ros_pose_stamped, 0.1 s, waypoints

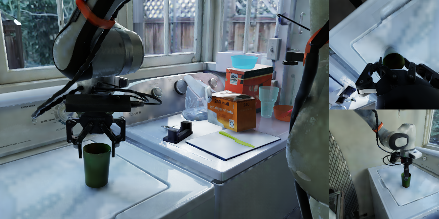R 553 5 87, 4 3 -100, 57 82 5, 73. Camera -45 367 403, 67 -69 -28, -71 -70 0
pose: {position: {x: 0.5528, y: 0.0050, z: 0.0869}, orientation: {x: 0.299, y: 0.954, z: 0.021, w: 0.014}}
gripper: {position: 0.0729}

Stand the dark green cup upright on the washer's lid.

pose: {position: {x: 0.5531, y: 0.0048, z: 0.0872}, orientation: {x: 0.304, y: 0.952, z: 0.014, w: 0.014}}
gripper: {position: 0.0331}
